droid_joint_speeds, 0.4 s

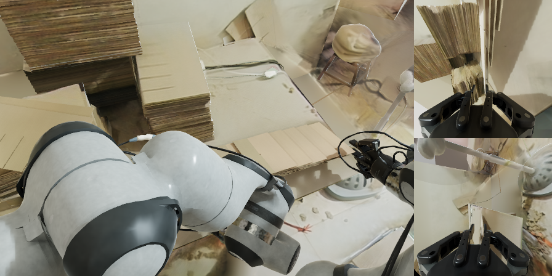R joints -57 24 13 -134 107 127 -69, 522 -519 81, 88 24 -41, -40 -10 -91, 30. L joints -36 25 -26 -136 70 93 -59, 375 38 100, 63 69 -35, -40 -10 -91, 30. Camera -29 -6 929, 59 -5 -80, -8 -100 0

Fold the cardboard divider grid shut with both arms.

[-0.03, 0.10, -0.05, 0.00, -0.01, -0.05, -0.10, 0.67, -0.05, 0.19, 0.03, 0.06, 0.04, -0.01, -0.13, 0.66]
